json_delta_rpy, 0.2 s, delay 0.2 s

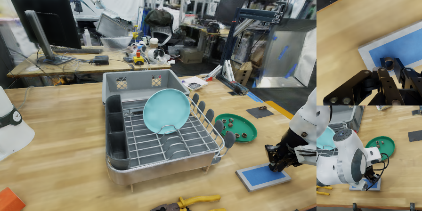R 329 65 32, 1 0 -100, 37 93 0, 18. Camera 125 539 480, 79 -20 -58, -21 -98 5

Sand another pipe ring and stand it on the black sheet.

{"arm": {"position": {"x": -0.1, "y": -0.5, "z": 0.2}, "grip": 0.00}}
